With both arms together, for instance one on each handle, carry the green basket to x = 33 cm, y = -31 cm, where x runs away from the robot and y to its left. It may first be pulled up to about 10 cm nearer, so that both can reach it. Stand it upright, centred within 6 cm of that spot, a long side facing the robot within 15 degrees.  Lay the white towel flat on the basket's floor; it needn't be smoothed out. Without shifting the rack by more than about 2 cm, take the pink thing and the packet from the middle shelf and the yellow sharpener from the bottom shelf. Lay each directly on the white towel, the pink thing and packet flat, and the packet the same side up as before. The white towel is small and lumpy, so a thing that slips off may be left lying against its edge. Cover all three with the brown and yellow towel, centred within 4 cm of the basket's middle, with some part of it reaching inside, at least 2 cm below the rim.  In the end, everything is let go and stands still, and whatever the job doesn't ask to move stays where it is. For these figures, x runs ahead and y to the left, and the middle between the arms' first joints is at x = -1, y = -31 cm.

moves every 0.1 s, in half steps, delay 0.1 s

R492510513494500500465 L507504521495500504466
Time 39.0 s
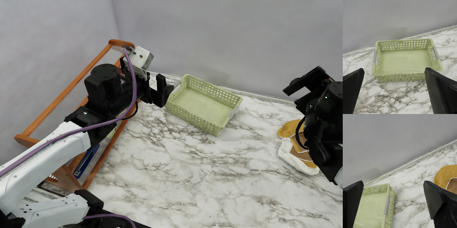C548 R601600364546506589578546457089 L496602379559500580580501441089

R482518527488498502465 L515506543488498508466
R472530546480498503475 L524508568484498514476
R461528558477496502500 L525492582484498514500
R458520557480498503500 L521492579484498514500
R458524555478500503500 L519490578486498515500
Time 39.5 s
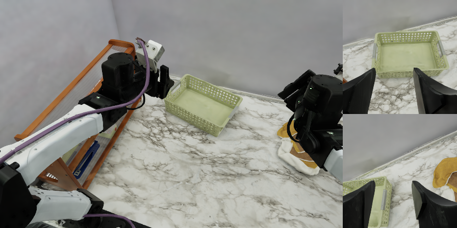C548 R597608372543518588579539453055 L501608391557516581582500443055

R460528554475500502500 L523500577484500516500
R460530550477502502500 L521508573483502517500
R461538545475502502500 L517520572481502517500
R460544542475502500500 L516524571481502517500
R460542542477502500500 L516526571482502515500
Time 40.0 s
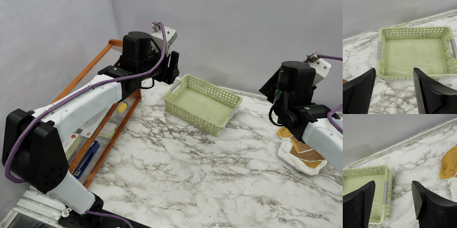C548 R589617383541533585580532449055 L505612406553532579583501444055

R459544535477502500500 L514534569482502515500
R459548529476502498500 L510544566482502515500
R461548527478504497500 L508548565480502515500
R472528518485504499500 L505528545486504509500
R473532514486504496500 L504530541488504508500
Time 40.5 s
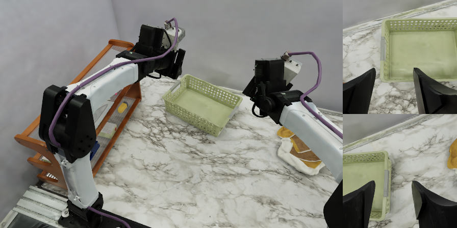C548 R581628389539546580581523446055 L508623419548546575583502445055

R473534514486504496500 L501536538488504508500
R465540521483504495500 L503542552486504509500
R470530517488504496500 L504534541489504506500
R472540510485504495500 L501544538486504507500
R474542505485506493500 L497546535486504507500
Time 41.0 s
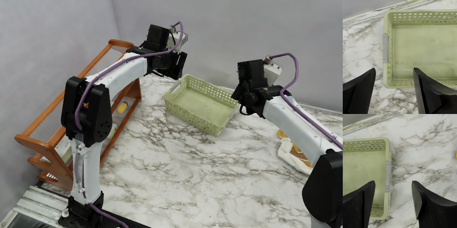C548 R575640392539556573582515445055 L508636427544559568584501445055

R469542513485506493500 L501546546487504507500
R474530511489506493500 L500536536491504505500
R474538505487504494500 L495546529487504507500
R481534500489504493500 L497540527487504507500
R481526507491506493500 L500530532491504503500
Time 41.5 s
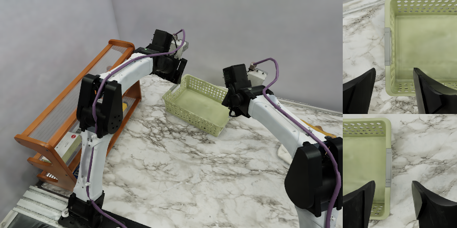C548 R569650394540562567583507445055 L508647433540567563584501445055

R480524505492506494500 L497532529491504503500
R482518504494504494500 L496530518491504503500
R487512498495504493500 L497520516494504502500
R492504501498504494500 L499510515496504501500
R492500503500506494500 L499502515
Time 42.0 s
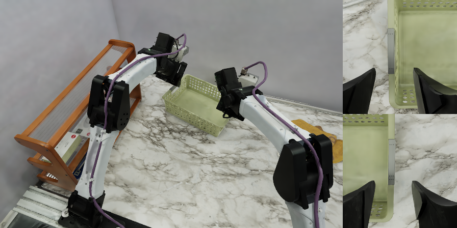C548 R566656394540566563583502445055 L508655437538572558584500445055

R491498505500506494500 L499500515497504499500
R491500505500506494500 L496502514
R492500503500504494500 L498504513
R494502500500504494500 L498506511497504499500
R496496501501504496500 L500500511
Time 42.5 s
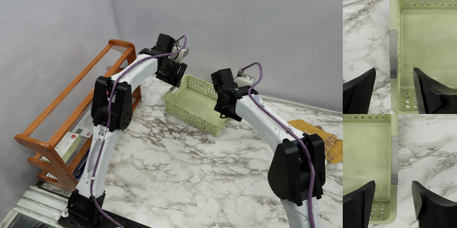C548 R565659395541567562583500445055 L507658439537573557584500446055

R497492503502504495500 L501494510
R497488503502504495500 L500490506
R498486501504504494500 L499486504
R499486503505504496500 L500484506
R499486503505504496500 L500486506
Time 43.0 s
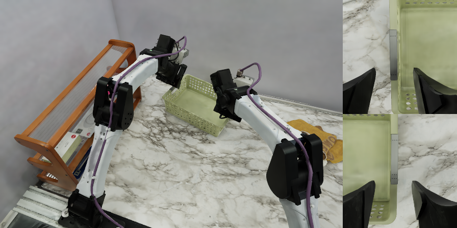C548 R565659395541568561583499445055 L507659439537574556584500445055

R499488503503504497500 L501490504
R499488503
R501494502 L502504499
R503502497 L502504499
R503508497
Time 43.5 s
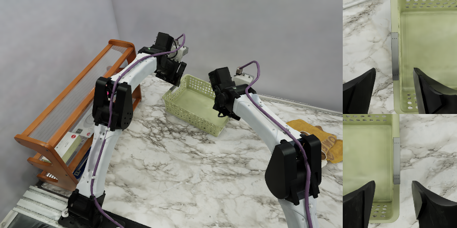C548 R564657396543565562582500443055 L507657440539573556583499444055

R501506497
R502506499
R502506499
hold
hold
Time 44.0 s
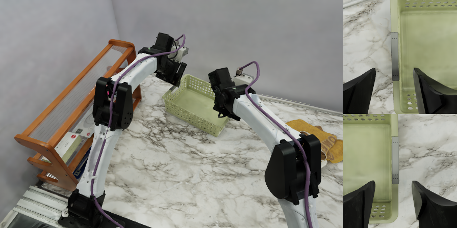C548 R564657395544566561582499443055 L507657440539573556583499444055

hold
R504518505 L503516503
R507536508 L507532508
R510550511 L508546512
R512556515 L510556511
R508548518 L510558509
R508534518 L509550507
R512524517 L507538508
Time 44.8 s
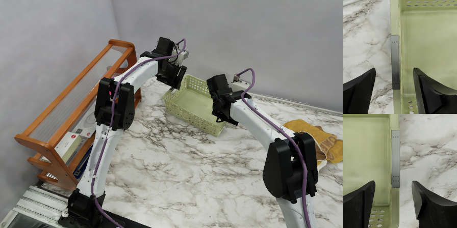C548 R564666396544566560582497443055 L508664442539574556583499444055

R513520514 L506534506
R513522514 L504532505
R513526512 L506536504
R513528512 L504538505
R512524511 L505536502
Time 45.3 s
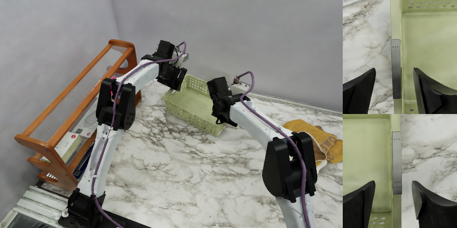C548 R565669397544566561582499442055 L509667443539573556583499444055

R512518509 L502528499
R511510507 L502522499
R508508506 L499518498
R508508506 L500516500
R510508505 L501516497
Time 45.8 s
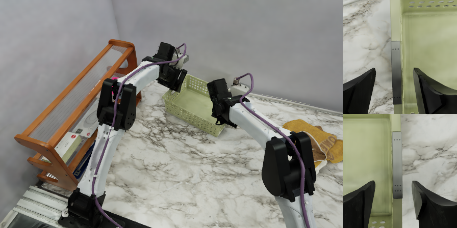C548 R565670398544565561582499442055 L509669443539573556583499444055

R508506504 L499514498
R505504502 L500510500
hold
R496500501
R496498499
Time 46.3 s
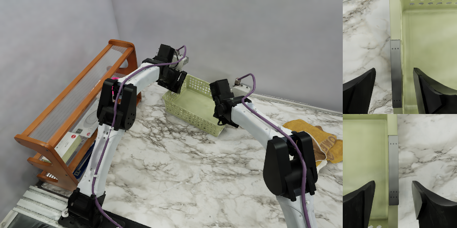C548 R567671398543566561582499443055 L509671443539573556583499444055

R496498499
hold
hold
hold
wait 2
R500498500502500499460 L501498497500500500460
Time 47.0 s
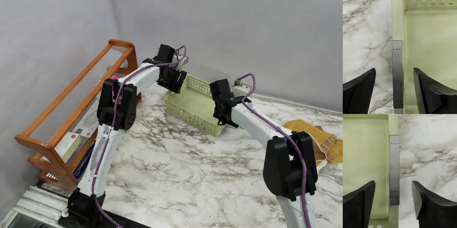C548 R567671399543566561582499443055 L508671444538573557583500445055

R502498499502500499460 L501498497500500500460
R502498499502500499460 L501498497500500500460
R504492499499502498482 L498498501501500502483
R503492497499500498485 L494498502501500502487
R503492497499500498485 L494498502501500502487
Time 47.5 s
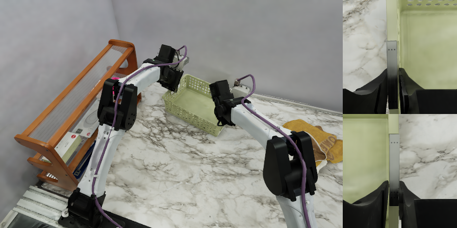C548 R566672399543566562582500443015 L509671443538573556583498445014

R504492499499502498485 L494498502501500502487
R503492497 L496498501
R503492497 L496498501
R504492499 L496498501
R504492499 L496498501
R505476490 L497482491
R505460483499498498490 L495466480
R507442466499494498490 L494448458501496502490
R510426450499492498490 L490430436501494502490
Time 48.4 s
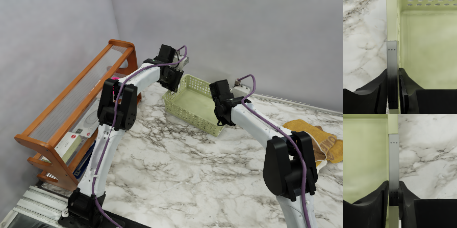C548 R566672398543566561582500443014 L509671442539573556583498445014

R510428433501490497490 L488428417503492503490
R510436433505488496490 L487428414508490504490
R510450439509486497490 L486436418512490504490
R511462445511486496490 L486446422514488504490
R508472451511486496490 L484454425516488503490
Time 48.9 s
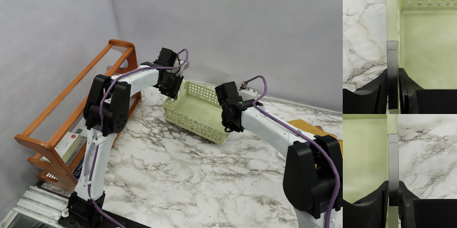C548 R568664382539570560585498447014 L509666423536577553586494450014

R507476449511484496490 L484460423516486503490
R507476470511488496490 L485460450516490503490
R507474470511488496490 L487458451517490505490
R505476466511486496490 L488460447517490505490
R507482449511486496490 L486468424515488505490
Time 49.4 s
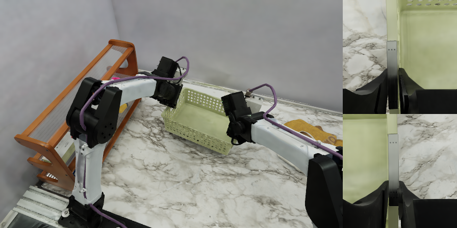C548 R569663371535569563588499452014 L507665408533576556589495455014

R508480461509488497490 L486466441515490505490
R506476464511488496490 L485464444515490505490
R505480465511486496490 L482468443515488505490
R505490447509486497490 L481478422511488507490
R503488459507486495490 L481478439510490505490
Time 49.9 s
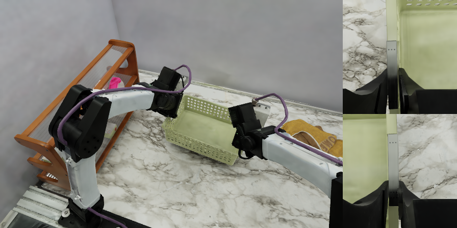C548 R571662359532569565590500457014 L507663393530576558591495460014

R502484463509486495490 L480476441511488507490
R501488461507486495490 L479480435511488507490
R502496444506484498490 L477488417509486507490
R500494458505486496490 L479488433509488507490
R497504461508484497490 L476496438509488507490
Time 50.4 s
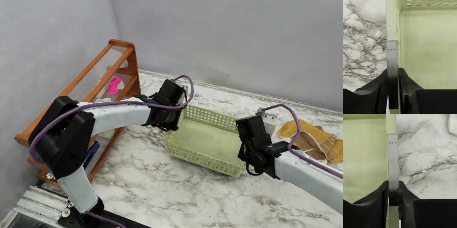C548 R573661349529568567592500461014 L507661379528574561593495464014

R494514464506484498490 L475508441507488508490
R494526460505484496490 L474520437505488509490
R494528470505486496490 L476524451505488509490
R493528486507488495490 L477522470507490508490
R494528496507488495490 L478524480507490508490
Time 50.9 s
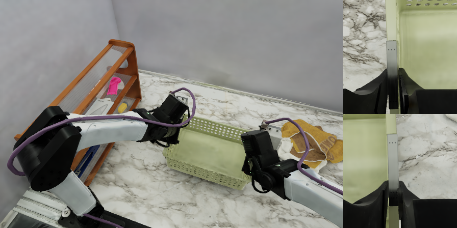C548 R573664341526568568593500464014 L507664369525574562594496467014

R493524498507490495490 L478522486507492508490
R494520502507490495490 L480516492507494508490
R495516504507490495490 L480514497507494508490
R493516505505490496490 L480516497507494508490
R494520502505492496490 L481518494506494506490
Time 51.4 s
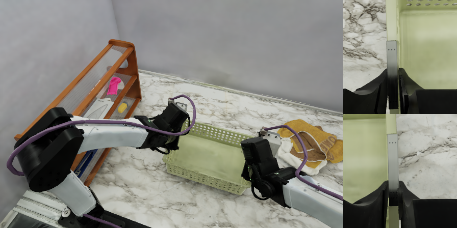C548 R573668340525567569594501466014 L506668367524574563595496469014

R494522502505492496490 L481520494505494509490
R494522502503492497490 L480518497505496509490
R493518505503492497490 L480514498505496509490
R493514505502492495490 L480512498505496509490
R493514505502494495490 L480510498503496509490
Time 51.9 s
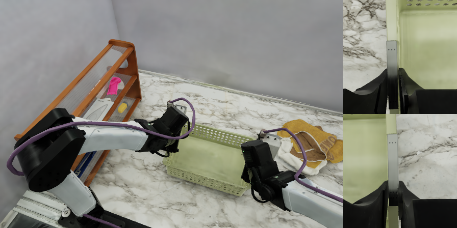C548 R573670339524567570594501466014 L506670366524573564595496470014

R493514505503494497490 L481510500503496509490
R493514505503494497490 L481508500503496509490
R494512502501494496490 L482510498503496509490
R496508501499494496490 L484508497503498509490
R499504498499496496490 L489506498503498508490
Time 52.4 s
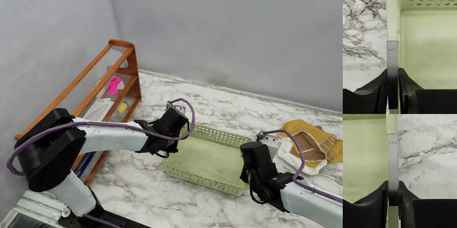C548 R572671340524566572594502467014 L505671366522573565596497471014

R501502497499496496490 L491504499503500508490
L490504497502500506490
R501502497497496497490 L491504499
R501502497 L491504499
R501502496 L491504499
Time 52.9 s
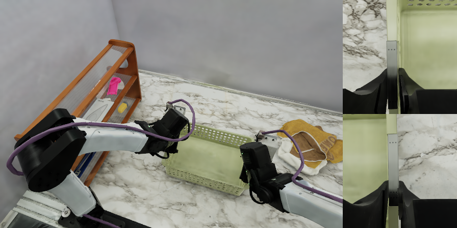C548 R572671340523565572595501468014 L505671366521572566596498472014

R501502496 L493504498
R501502496 L493504498
R501504496 L493504498
R501502496 L493504498
R501504496 L493504498
R501502496497500499534 L493504498498502505535
R501502496497500499534 L493504498498502505535
R501502497498502501531 L496502499499500503531
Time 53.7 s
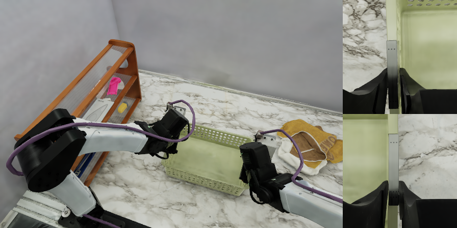C548 R573672338523567570596495473044 L501672365516573566595506470046

R497494510508508510500 L520492502497498486500
R493490515511510513500 L529488505498496482500
R493488517513510512500 L529488505497496480500
R493488515511510513500 L529488505498498482500
R495490515510510511500 L527488505498498484500
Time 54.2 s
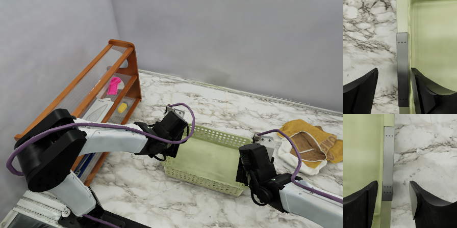C548 R573673338524567570596495473047 L501673365515574565595507470048

R495492510507508508500 L527488505499500485500
R497472503506504504500 L520466502502500489500
R497454497 L512446498502502493500
R497426491500498500500 L500422494502502499500
R498398488497494499500 L485402488501500504500
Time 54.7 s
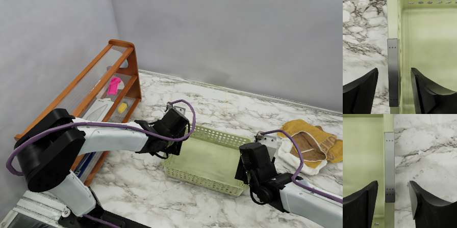C548 R572671339524566571595499469047 L504669365519573565596500471048

R513412493487484494500 L464406500500500519500
R528446495473474488500 L441422512498500537500
R530488488468474486500 L436458512495502540500
R538510489461466484500 L418472520493502551500
R533518493456460484500 L406482529491500560500
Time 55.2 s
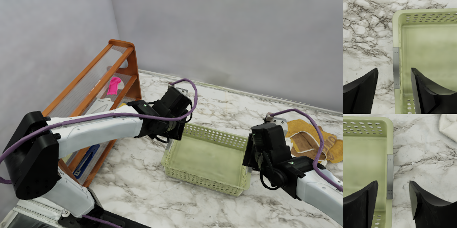C548 R575655342522567571596497473047 L504651368518573566595503470048

R524514496462462488500 L418488525492500556500
R530508502464460489500 L414478528493502558500
R532508501463452490500 L406472527491504560500
R525506500468458492500 L417476523493504553500
R535506503468456494500 L409472525490504556500
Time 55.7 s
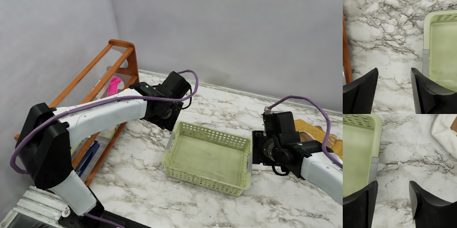C548 R583657345517577561599487489047 L494646375500577564592524470048

R536508500467450497500 L404470521487506560500
R527506499472456499500 L417476516488506551500
R539506503473452501500 L409470517485506554500
R540508501472446504500 L401470513481506560500
R553508507474438509500 L393462521476508566500
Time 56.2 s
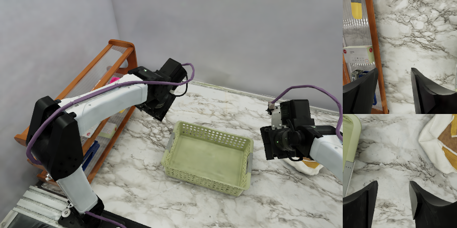C548 R592657348510585552598484508047 L484641381485579560585542467048

R567512508477434512500 L384460519473508569500
R566516502482430515500 L379462513469510568500
R553516500485430518500 L386460506470510566500
R527510497491440518500 L408470498474510554500
R515506495496446518500 L425474492478508546500
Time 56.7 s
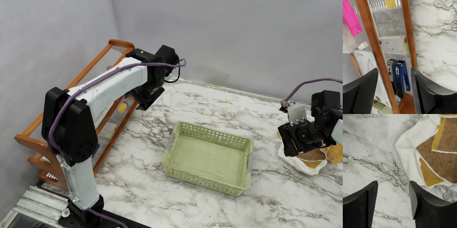C548 R611660353493590543592490537047 L468635388463578551568560458048

R508504493498452520500 L442478491480508539500
R511502496501458521500 L449478493484506533500
R513502495500464519500 L451482494485504531500
R504502492500468519500 L455484492488502527500
R495500491500470517500 L463484492489502523500
